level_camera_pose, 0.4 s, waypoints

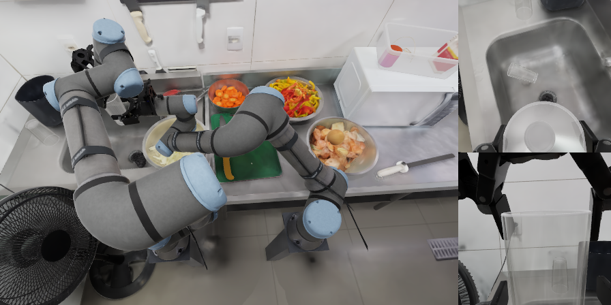R -460 662 594, -100 0 -6, -6 0 100, 88. L -458 606 591, -46 88 9, 19 0 98, 73. Camera 978, -1 86 51, 100 1 0
R385666398400500494494500600088 L385652398454588509519500598073

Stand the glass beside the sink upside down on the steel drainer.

R385665398400500494494500600023 L386652398454588510520500598032
